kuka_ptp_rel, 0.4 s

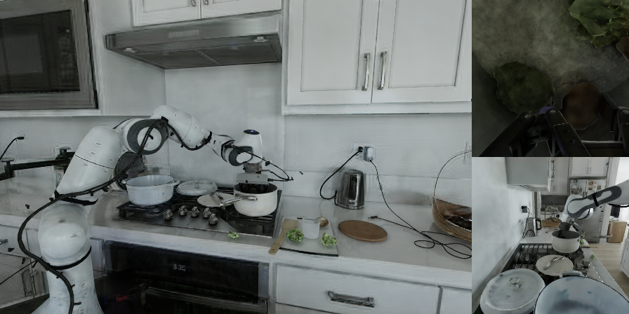R joints 2 28 3 -88 12 129 -48, 743 85 84, 21 20 -96, -69 72 0, 40. Camera 52 -815 476, 54 83 -16, 84 -55 -1

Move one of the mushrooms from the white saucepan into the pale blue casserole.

PTP_REL {A1 -0.71, A2 4.40, A3 1.06, A4 8.22, A5 -1.32, A6 -9.44, A7 -9.21}
GRIP(46.9)
